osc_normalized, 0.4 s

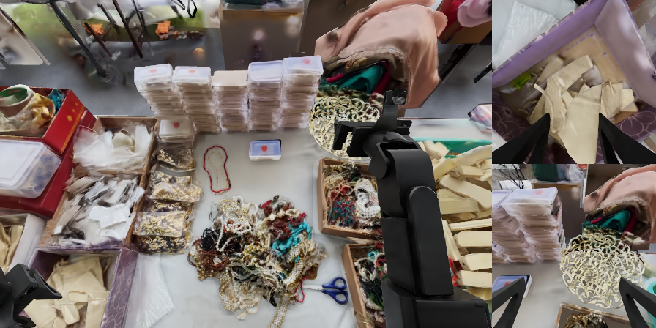R 549 -231 252, 91 1 -42, 1 -100 0, 99. L 182 425 146, -17 -19 -97, -84 55 4, 50. Base. Camera 213 25 648, 50 1 -87, 0 -100 -1

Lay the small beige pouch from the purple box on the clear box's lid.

[0.000, 0.000, 0.000, 0.000, 0.000, 0.000, -0.99, 0.330, -0.346, 0.114, 0.020, 0.022, 0.015, 0.82, 0.000, 0.000, 0.000]
